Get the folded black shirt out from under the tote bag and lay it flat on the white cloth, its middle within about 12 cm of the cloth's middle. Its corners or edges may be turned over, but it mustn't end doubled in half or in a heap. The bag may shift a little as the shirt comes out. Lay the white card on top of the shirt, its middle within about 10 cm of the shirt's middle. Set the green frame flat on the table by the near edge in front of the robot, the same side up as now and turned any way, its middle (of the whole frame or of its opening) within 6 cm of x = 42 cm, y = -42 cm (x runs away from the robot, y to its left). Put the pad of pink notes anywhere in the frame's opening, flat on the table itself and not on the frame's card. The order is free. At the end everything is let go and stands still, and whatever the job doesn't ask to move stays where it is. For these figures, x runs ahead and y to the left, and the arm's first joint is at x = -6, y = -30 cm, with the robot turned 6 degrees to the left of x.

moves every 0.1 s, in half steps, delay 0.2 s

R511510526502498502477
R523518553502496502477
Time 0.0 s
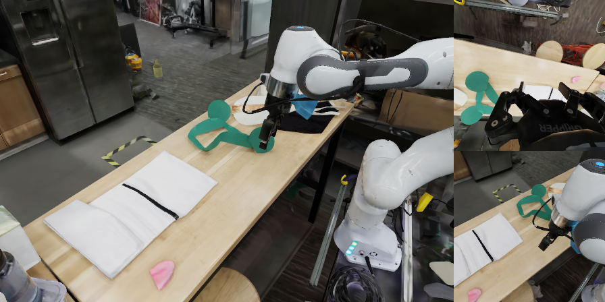C539 R534644434486599492458487410088e657580396

R531526573505496503478
R539530592507494505494
R542532598509494504500
R543532593509494504500
R543530591509494504500
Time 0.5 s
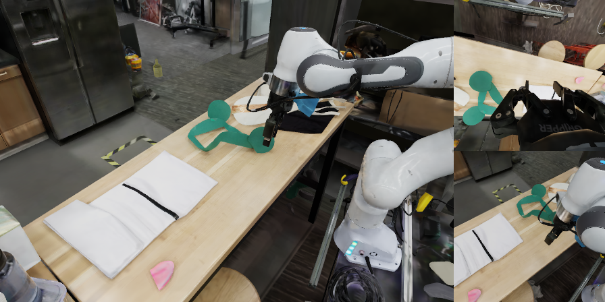C539 R538647443485598492460486410065e657580396

R543530591509494504500
R542530587509494504500
R542530589511492504500
R541532592511492504500
R540532590511494504500
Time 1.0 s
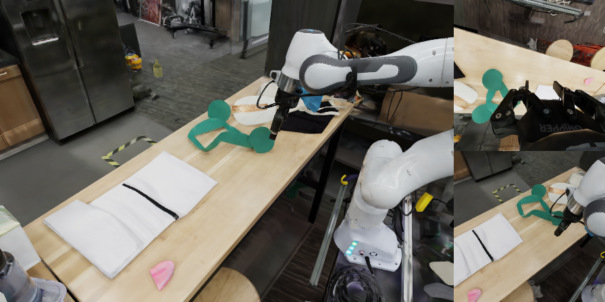C539 R545653458482598494463487408065e658580397

R541534592509494502500
R541534594509494502500
R541534592509492502500
R541534594510492500500
R541532594510492500500
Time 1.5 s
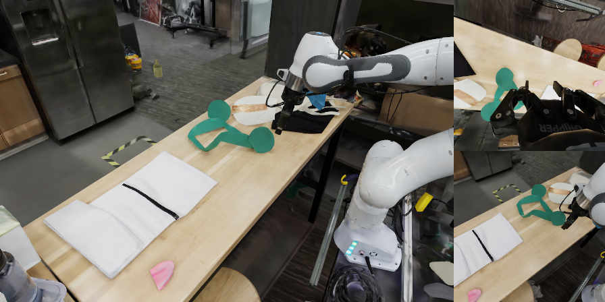C539 R551658474478598496466489407065e656579398

R539530592510494500500
R539528594510494500500
R542526598510494500500
R542524598508494500500
R542524600508494498500
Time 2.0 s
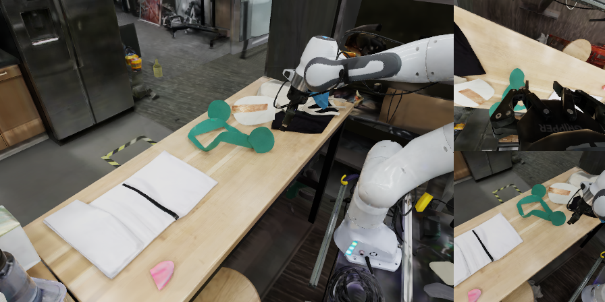C539 R558665488475597499470491405065e653577402

R543524602510492498500
R538524598510492498500
R536524599510492498500
R534524597508492498500
R529524594506492501500
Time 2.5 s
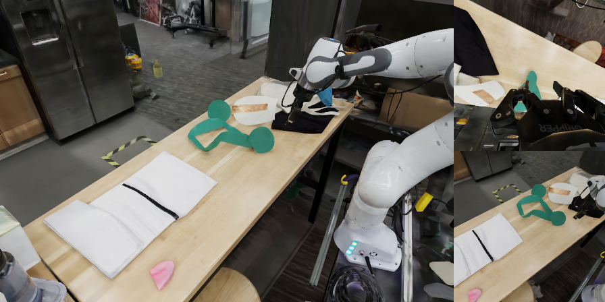C539 R566670504473596501473494404065e648575408

R525526595506492501500
R521526596505492503500
R518526592505494503500
R516532593505494503500
R513538593505494503500
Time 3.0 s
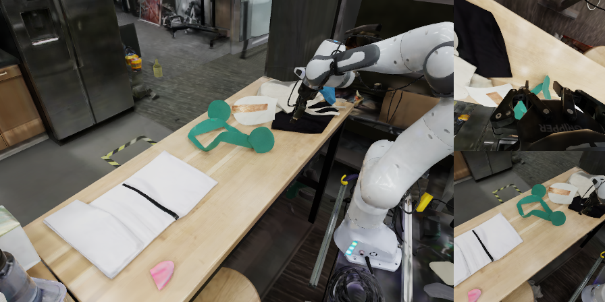C539 R573676520472596504477497403065e642573417

R510540592505494503500
R508546592504496499500
R506550593505498497500
R505548589505498493500
R507536574506498489500
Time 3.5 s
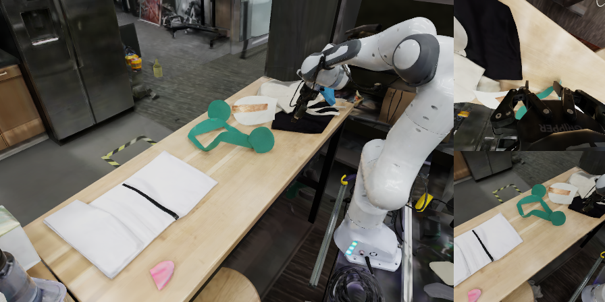C539 R577684534467594504480497402065e628572428

R507532564505498485500
R500530553504498487500
R498528543501498494500
R501524536
R502518532
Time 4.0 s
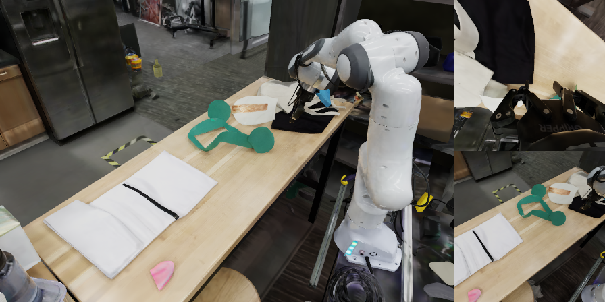C539 R577692544471595506479500402065e600575435

R500512529
R497508525
R493506524
R493508524
R492506522
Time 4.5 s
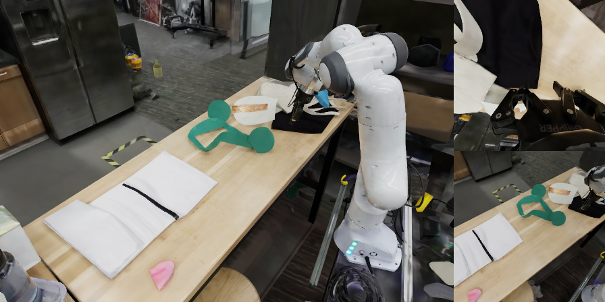C539 R578696548473596506479500402065e591579439

R493504518
R493500514
R492498512
R492496510499498506500
R496496509
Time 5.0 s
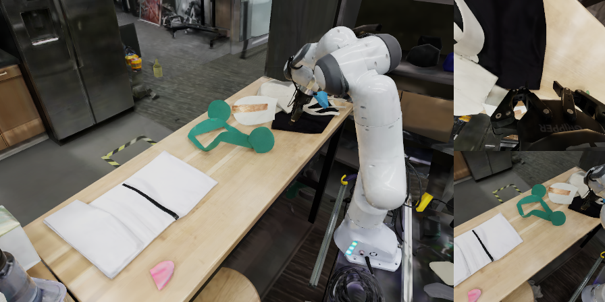C539 R578698550473596506479500402065e589580441

R499498506
hold
hold
hold
hold
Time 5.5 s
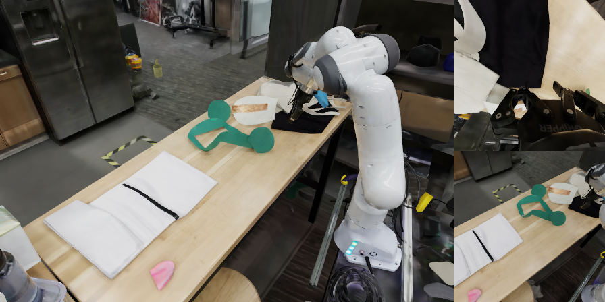C539 R578697551470595506480499402065e588581442

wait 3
R500504500
R502510500
R502514500502498500500
R504518499
R504522499
R506520501500498498500
R506520501
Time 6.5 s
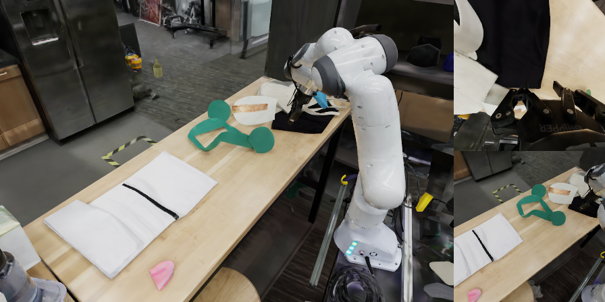C539 R577699551470595505481499402065e587582443

R507520503502498500500
R505516503
R503516505
R503518505502498500500
R503516505
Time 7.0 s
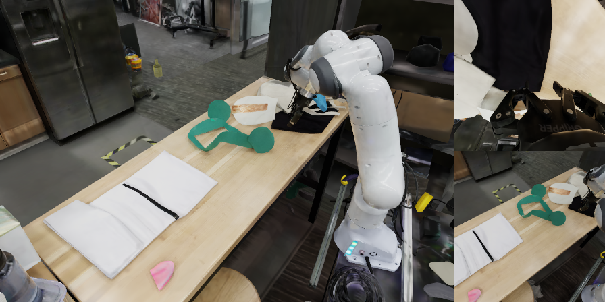C539 R577702551470595504482499402065e586583444

R501516506
R502516508
R500512508
R500514508
R500516508
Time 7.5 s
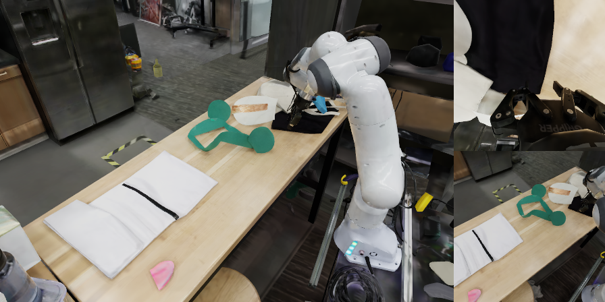C539 R577705550469595504483498401065e585584446

R500512508
R502514508
R500516508
R502512508
R500514508
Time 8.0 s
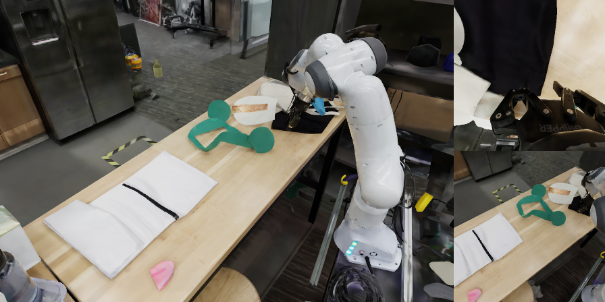C539 R576708551469595503484498401065e584586447

R500516508
R500516508
R500500500500500500500
R500500500
hold
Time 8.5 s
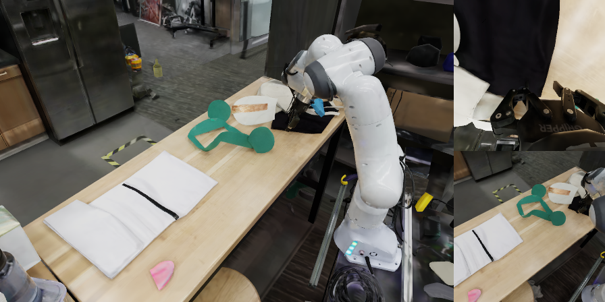C539 R575709551468595504483498401065e583586447

hold
R502500498500500500460
R502500498500500500460
R502500498500500500460
R500506492498500500460
R500508490498500498467
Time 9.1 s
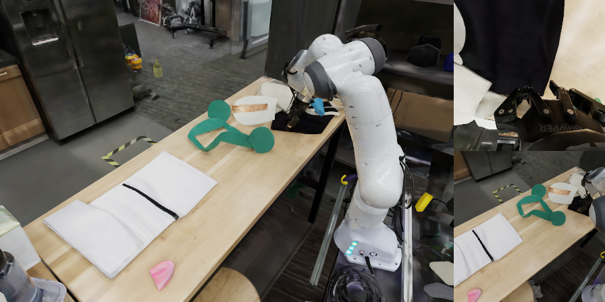C539 R575708552468595505483499401041e583586447

R504506491498500498475
R505506493500500498486
R507506495500500498491
R507504495500500498491
R505504495500500498491
